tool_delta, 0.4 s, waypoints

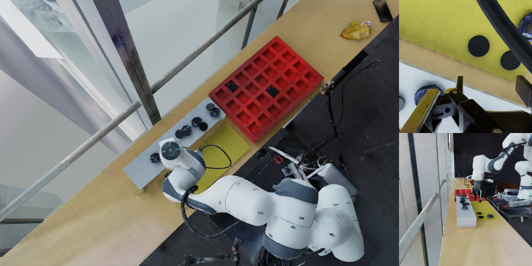R -96 1341 221, -1 100 -1, -41 -1 -91, 68. Camera 1466, 1 96 28, 100 -1 0

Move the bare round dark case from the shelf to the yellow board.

R442496496502500439499
